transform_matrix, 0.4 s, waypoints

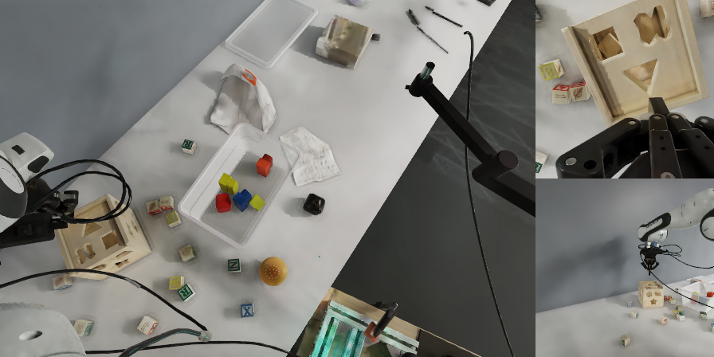R 689 -152 211, 0 0 -100, 81 58 -1, 0. Camera 228 -170 845, 16 -34 -93, -91 -42 0
matrix: -0.583 0.812 -0.005 0.689 0.812 0.583 -0.004 -0.152 -0.001 -0.006 -1.000 0.211; gripper: 0.000

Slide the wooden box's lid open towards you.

matrix: -0.584 0.812 -0.005 0.695 0.812 0.584 -0.004 -0.156 -0.001 -0.006 -1.000 0.162
